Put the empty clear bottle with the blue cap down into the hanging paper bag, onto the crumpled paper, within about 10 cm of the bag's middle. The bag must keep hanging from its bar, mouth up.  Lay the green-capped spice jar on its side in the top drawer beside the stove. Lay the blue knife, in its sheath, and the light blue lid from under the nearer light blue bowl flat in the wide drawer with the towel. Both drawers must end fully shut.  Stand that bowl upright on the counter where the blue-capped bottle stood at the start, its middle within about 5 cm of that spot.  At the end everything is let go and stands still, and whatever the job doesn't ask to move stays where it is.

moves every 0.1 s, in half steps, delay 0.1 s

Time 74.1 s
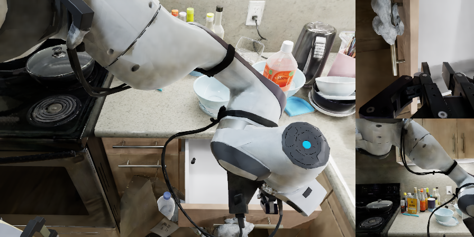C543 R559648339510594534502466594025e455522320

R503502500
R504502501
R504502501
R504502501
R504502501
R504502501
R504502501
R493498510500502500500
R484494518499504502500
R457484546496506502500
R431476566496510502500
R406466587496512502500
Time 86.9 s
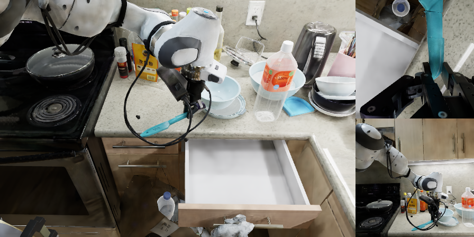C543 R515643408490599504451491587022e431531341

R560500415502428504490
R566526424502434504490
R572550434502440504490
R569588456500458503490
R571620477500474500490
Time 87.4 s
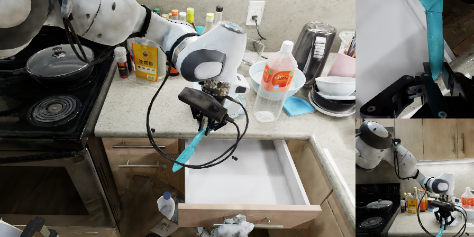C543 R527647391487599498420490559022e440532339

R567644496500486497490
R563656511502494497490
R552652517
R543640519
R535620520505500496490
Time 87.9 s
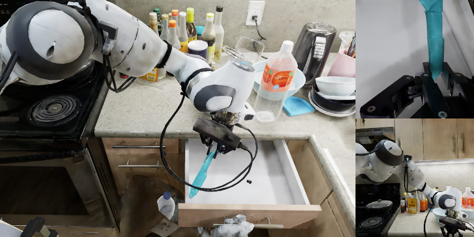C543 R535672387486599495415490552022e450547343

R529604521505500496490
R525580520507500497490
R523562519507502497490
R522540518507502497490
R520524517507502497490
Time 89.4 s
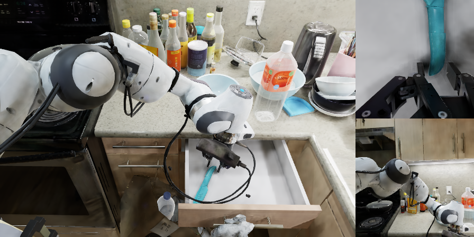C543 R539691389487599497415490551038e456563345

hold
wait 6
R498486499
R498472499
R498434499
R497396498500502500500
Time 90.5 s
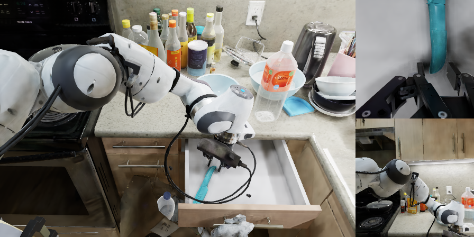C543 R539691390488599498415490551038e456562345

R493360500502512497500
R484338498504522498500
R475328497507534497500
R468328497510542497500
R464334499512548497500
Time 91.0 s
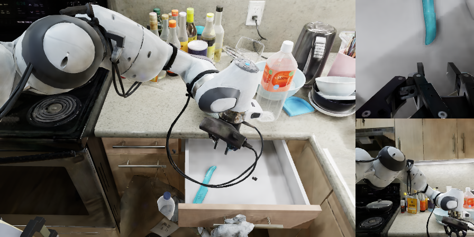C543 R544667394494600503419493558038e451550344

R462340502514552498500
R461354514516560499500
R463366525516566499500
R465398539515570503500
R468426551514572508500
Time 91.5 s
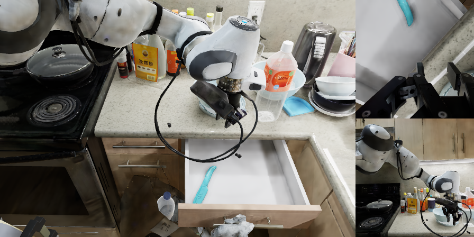C543 R541637401501599514446489583038e440533340

R471456561512572511500
R478474565511572513500
R485478573511572513500
R493482576509570511500
R497490574507564510500
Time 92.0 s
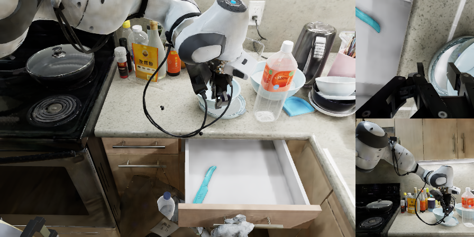C543 R537630413502597523483478596038e436531340

R500500569506558509500
R502522556503544507500
R506540543501530506500
R507542527499518502500
R510538517497512500500
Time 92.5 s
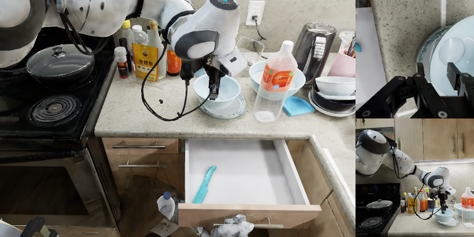C543 R535633424504596526513474596038e436537344

R510522510497508500500
R509508509500506500500
R508498506
R507496505
R507496505
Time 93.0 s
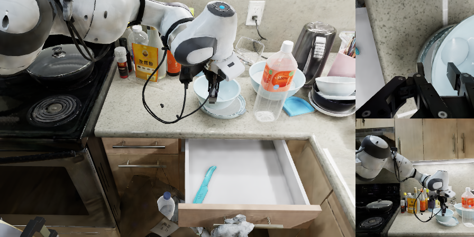C543 R536636425505597525514474596038e436540346

R505496503
R503498502
hold
hold
hold
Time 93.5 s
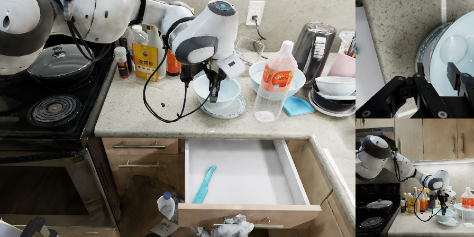C543 R537636426505596526516474595038e436541346

hold
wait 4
R502510501
R504520505
R510540510
R515554513
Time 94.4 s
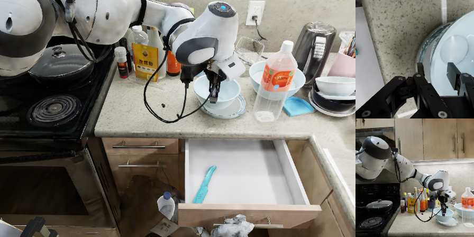C543 R537637426505597526516474595038e437542346

R517552514
R515544513
R511526513
R509514511
R506504509
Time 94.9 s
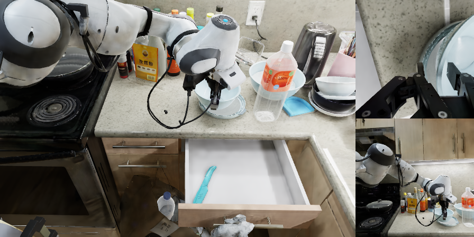C543 R538646427504597525517475595038e440548348

R504500508
R504500505501500498462
R504500505501500498462
R502500504501500498465
R502502504501500498474
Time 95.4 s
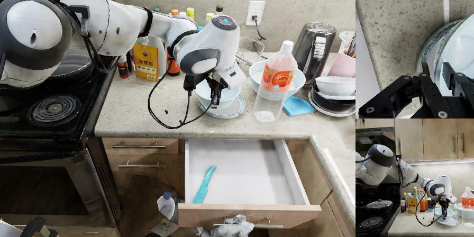C543 R539646428504597525516475595021e440548348

R502502504501500498483
R503500502501500498493
R503500502501500498495
R502500501501500498495
R502500501500500500495
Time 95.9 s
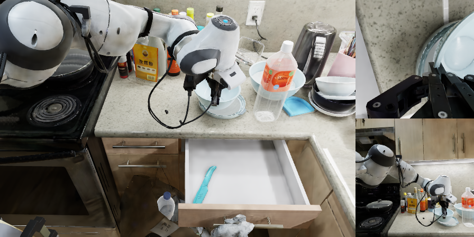C543 R539646428504597525516474595005e440548348

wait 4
R501488498
R501474498
R500454497
R500436497
R495436494
R490440490
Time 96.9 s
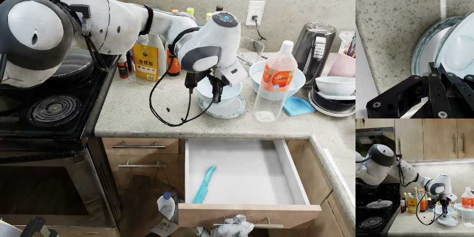C543 R540642430505596527516473595005e441548348

R485456490
R485468487
R485478487
R485482487
R485482487
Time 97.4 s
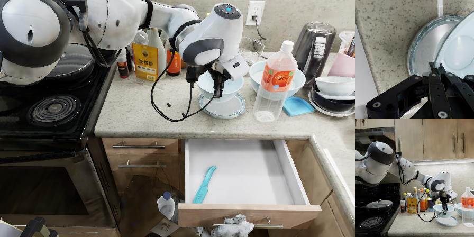C543 R541638430505596527516472595005e441546347

R485482487
R487482488
R489486492
R491492491
R495500494
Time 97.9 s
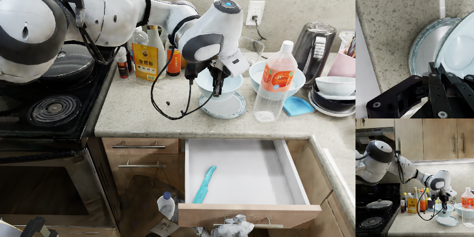C543 R540636429504597525516474595005e440545347

R497504493
R500504497
hold
hold
R502498504
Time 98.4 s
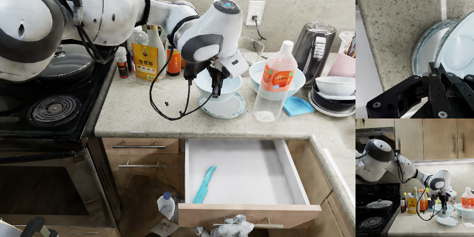C543 R539636428504597525517475595005e439543347

R503498502
R503498502
R503500502
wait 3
R490500497
R476500493
R437500477
R405498464
R371496450
R351494440
R340494432
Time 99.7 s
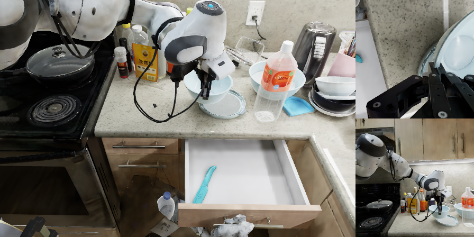C543 R527636425505597524516475596005e429537345

R339492427
R341492423
R344490423
R353492427
R360494432
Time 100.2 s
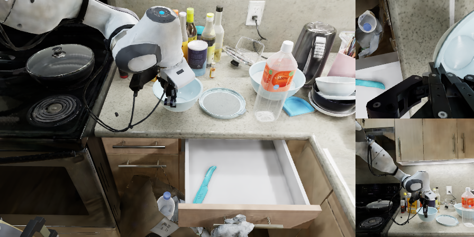C543 R498637415505597524515476596005e411522337

R401518449
R438540466503504502495
R480544480504506501495
R503538495506506499495
R515522506506504499495
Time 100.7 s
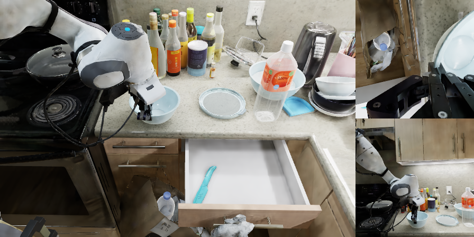C543 R480644406503597523515477596005e404515329

R523512512507502497495
R524504515505502496495
R523502516505502496495
R521502515504504498529
R521502515504504498529
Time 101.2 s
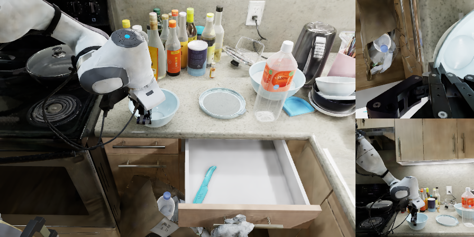C543 R480646405503597524515476596006e405516329

R521502515504504498527
R520502514504504498518
R518502513502502497509
R515502510
R507502507
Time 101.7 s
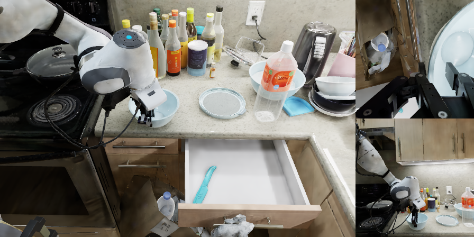C543 R482646406504597525516474595034e405516330

R502502504
hold
hold
hold
hold
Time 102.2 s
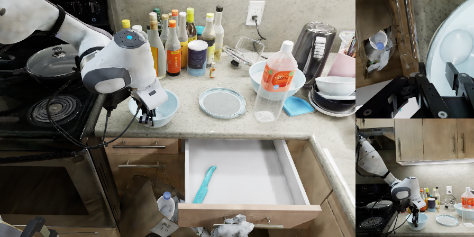C543 R483646407505597525516474595034e405517331

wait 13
R496486495
R497476490
R505448479500500500506
R513426468499500502506
R552432476499500504505
R581450487500500507500
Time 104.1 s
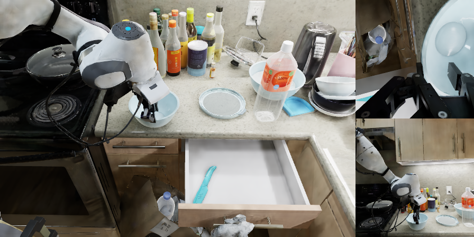C543 R486639406507596526515473595040e405515328

R612476501497502508500
R632494518494502505500
R640514538489506502500
R640534556486510500500
R632556570480516498500
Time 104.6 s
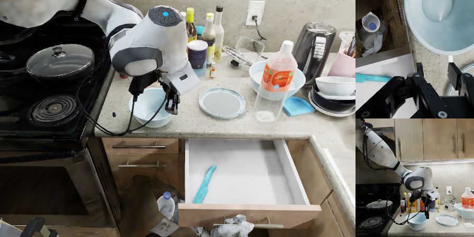C543 R506631407505596528520471594040e414517331

R627572581476522500500
R620582586476524500500
R620586586474524501500
R610590573474522501500
R600590564476520503500
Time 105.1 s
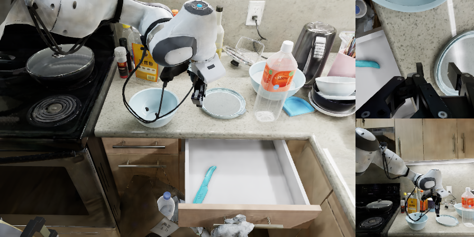C543 R527636420508597521532478592040e425535345

R572594544480514503500
R548596529483510503500
R526586516486506502500
R510572507488504503500
R500554503490502503500
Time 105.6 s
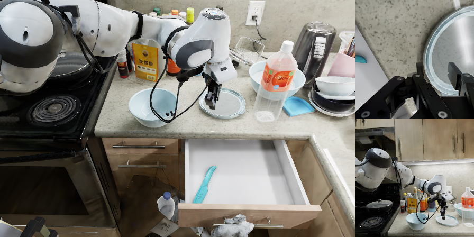C543 R539646427511598514538483591040e436552351

R497542500492502504500
R498536496494502505500
R499534494494502505500
R497534493494502505500
R497536493494502505500
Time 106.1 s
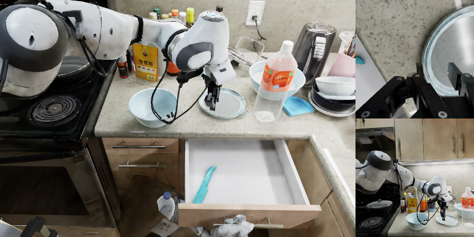C543 R539648428511598513538483591040e437555352

R499532494494502505500
R501524496495502504500
R501512498
hold
R499496502
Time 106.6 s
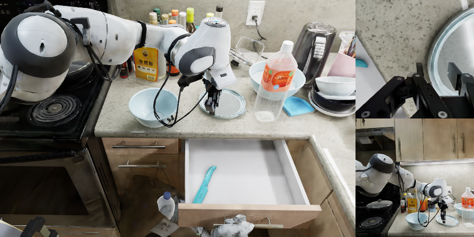C543 R539653427509599511540487591040e439558352

R497494500
R497496498
R498496496
R498498496
R498498496
R498498496
R498498496
R498498496
R506500499
R513502502
R513518502
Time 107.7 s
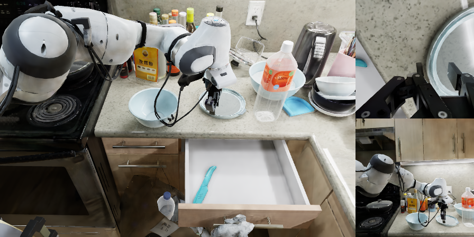C543 R539652427509599510540487591040e440558352

R513534507
R509546509
R507552510
R508546513
R511536515
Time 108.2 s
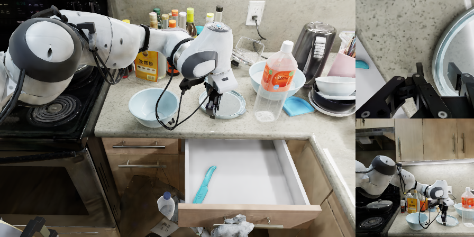C543 R540657426507599509541489591040e441560352

R512524518503498495500
R513518519503498495500
R513514519505500496500
R513514519505500496500
R513514517505500496460
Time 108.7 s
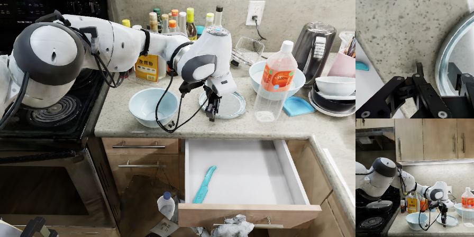C543 R539659426507599508540490591040e442562352

R513512517505500496460
R512512518505500496463
R512512518505500496472
R510512514503500495481
R506512509502500497489
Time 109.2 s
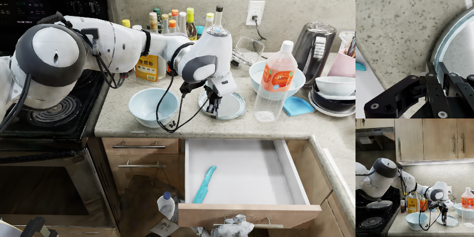C543 R540660427508599510540488591011e442562352

R504512505501500498489
R502510501500500500489
R500510497
R500510497
R498510496
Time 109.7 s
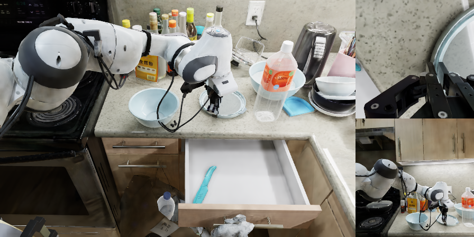C543 R541660428509599511540486591011e443563352

R498510496
R496496495
R496482495
R496462495
R497442493
R496436492
R491434491
R484446491
R483456490
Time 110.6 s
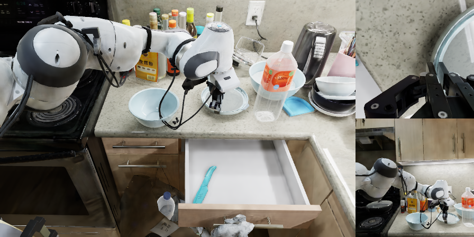C543 R543655429510599512539485591011e443562352

R482466487
R483470486
R483470486
R483470486
R485472487
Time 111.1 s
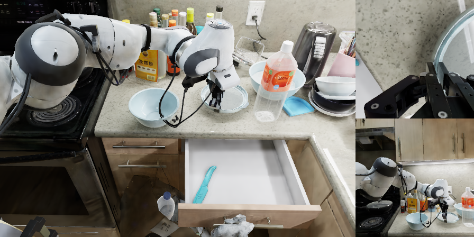C543 R543654429510599512539485591011e443561351

R489480487
R491490489
R496498492
R499504494
R501504498
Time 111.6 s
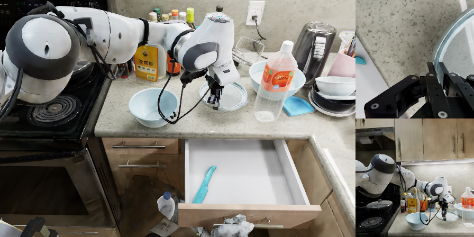C543 R541650428508599510540487591011e441558351

R502504501
R502500504
R504500505
R504500505
R505500503
R505500503
R505500503
R505500503
R493500495501502498490
R483498486501504498490
R457498454501514498490
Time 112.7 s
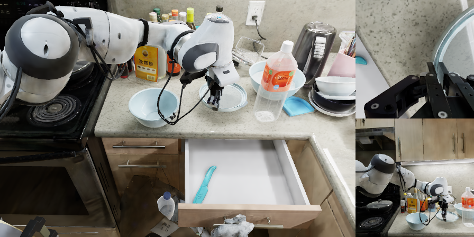C543 R541651427509599510540487591011e438557352

R431496424500524500490
R427494386502536501490
R429492358503544502490
R449492338505550503490
R463494328505554503490
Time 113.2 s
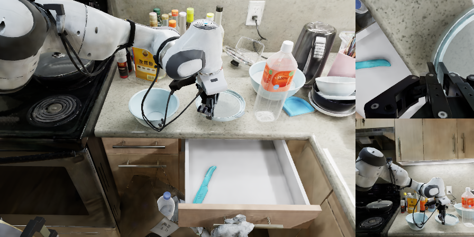C543 R533651410513599506556488582011e427549352

R494496333508556503490
R518496341508556503490
R551498360509554501490
R577498375507552500490
R593512394508548499490
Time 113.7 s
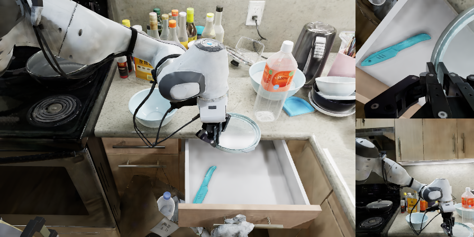C543 R536652382513599502577489563011e423542350

R602528406508546499490
R589560431507536497490
R573590454504528498490
R550610484502518497490
R538616502501512496490
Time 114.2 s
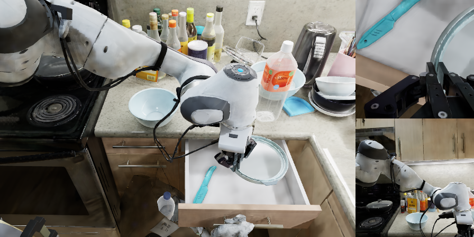C543 R549660365511599502589489543011e433546349

R529616511500508493490
R525610513502506494490
R526604511502504494490
R529598508503504495490
R530578507503504495490
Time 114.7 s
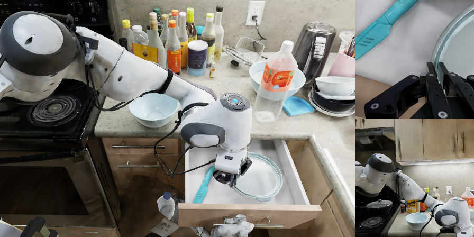C543 R549680364512599500591489541011e438558352

R530560507503504495490
R529538508505502496490
R527524510505502496490
R525514510505502496490
R523510509505502496490
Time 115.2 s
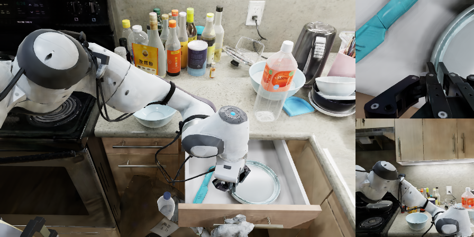C543 R550689364512599499590489541011e441565353

R520508507505504496519
R521508505505504496519
R519508504505504496519
R519508504505504496511
R516508502
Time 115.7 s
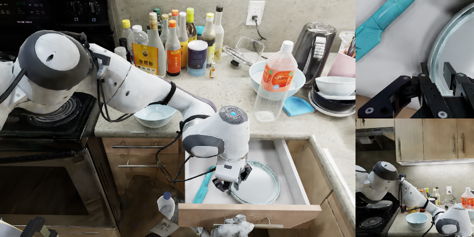C543 R551690365513599501591487540030e441566353

R512508501
R506504502
hold
hold
hold
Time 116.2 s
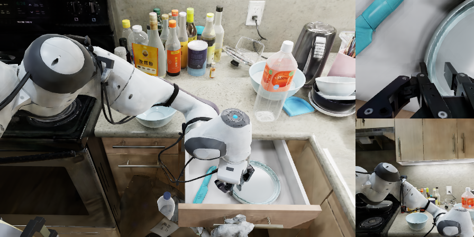C543 R553691365514599502591486539030e443567353

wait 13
R497498498
R498498496
R495486497
R492472494
R489432492
R484396488
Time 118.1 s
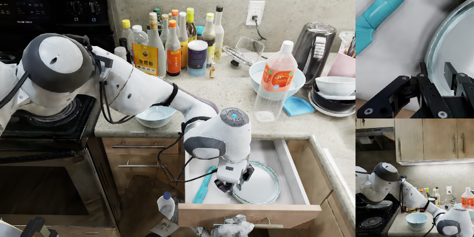C543 R553689365515599501591486540030e442566353

R488362479
R487346471501500508500
R499362440508508513494
R511384412513516517494
R528432382519526521487
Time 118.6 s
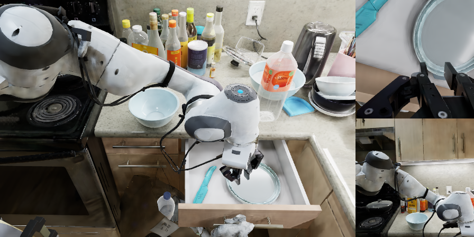C543 R556666360517599502591484538028e438554351

R540468369523532523492
R550492364526536526486
R557502369529538525493
R560510381531536522487
R565514392530536519493
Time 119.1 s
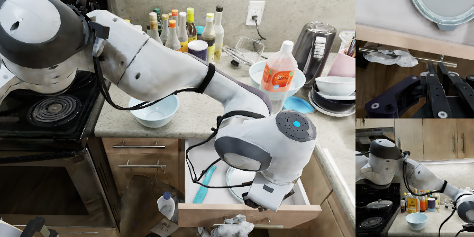C543 R563662332507599510599492515009e451547343

R558546426526528516492
R547576455521522512500
R531606490513512509500
R519626511505506506500
R515624520
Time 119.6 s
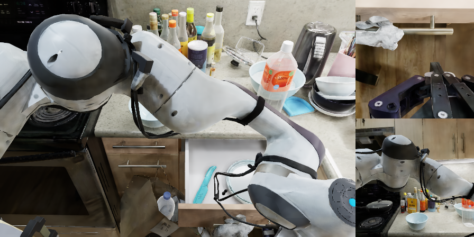C543 R570671317502597525600498497000e468551332

R516614519
R521588522
R522564528
R524536535
R524520539
